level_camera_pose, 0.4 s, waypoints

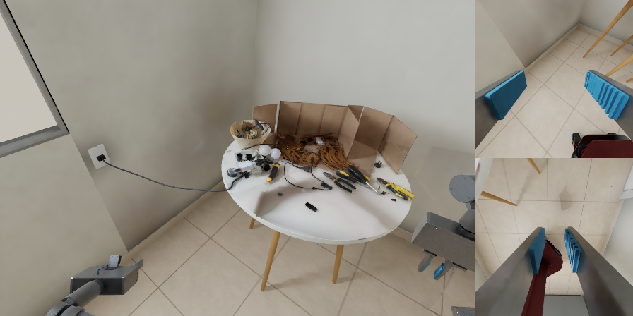R 518 595 317, 0 100 0, 79 -1 -61, 25. L -365 732 409, 2 66 75, 100 -2 0, 74. Base. Head 0 36. Camera 696, 0 58 81, 100 0 0
R629649329500600500579499439025 L409683352502566575600498500074 B500500500 E500500

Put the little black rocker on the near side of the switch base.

R629649329501600500579499439025 B520497521
